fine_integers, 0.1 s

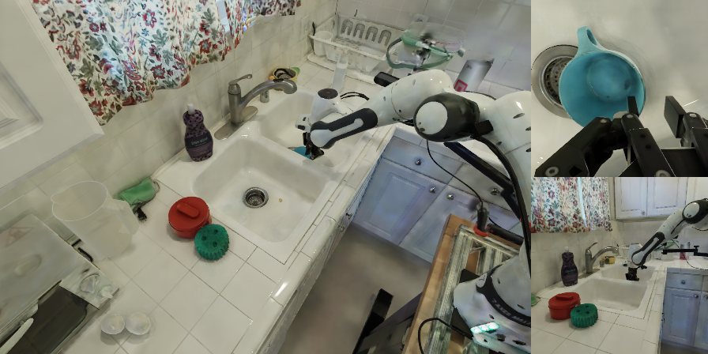R 666 -358 -108, 10 -6 -99, -85 52 -12, 32. Camera 344 476 766, 36 -54 -76, -83 -56 0
66649,-35781,-10752,-15111,26890,-1587,3227

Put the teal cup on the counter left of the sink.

66607,-35848,-10884,-15132,26855,-1539,3209
